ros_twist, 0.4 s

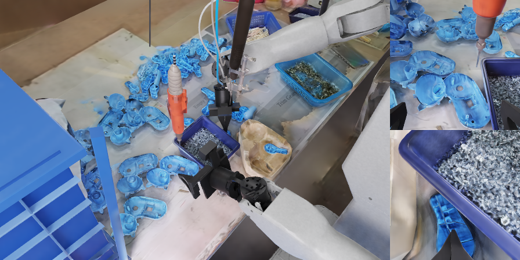R 505 27 27, -46 38 -80, 73 68 -10, 0. L 441 250 137, 93 2 -38, 2 -100 -1, 89. Camera 86 615 927, 43 -45 -78, -73 -69 0

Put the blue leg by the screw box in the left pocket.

right_twist: {linear: {x: 0.030, y: -0.020, z: -0.006}, angular: {x: 0.00, y: -0.01, z: -0.01}}
right_gripper: {position: 0.000}
left_twist: {linear: {x: 0.000, y: 0.000, z: 0.000}, angular: {x: 0.00, y: 0.00, z: 0.00}}
left_gripper: {position: 0.089}
